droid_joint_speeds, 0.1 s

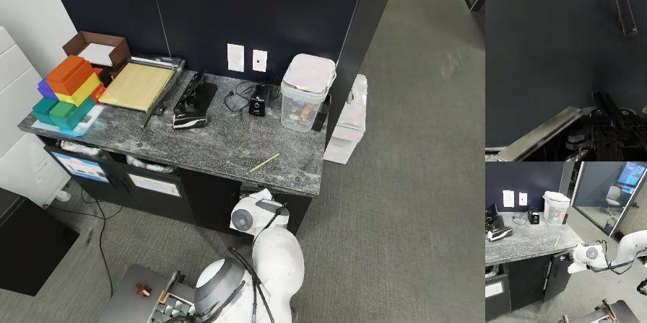R joints -33 66 30 -85 -129 173 93, 753 -6 1, 65 6 -76, -9 100 0, 0. Camera 237 -153 1017, 53 22 -82, 39 -92 0

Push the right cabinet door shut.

[0.12, 0.03, -0.08, 0.13, 0.16, 0.04, -0.09, 1.00]
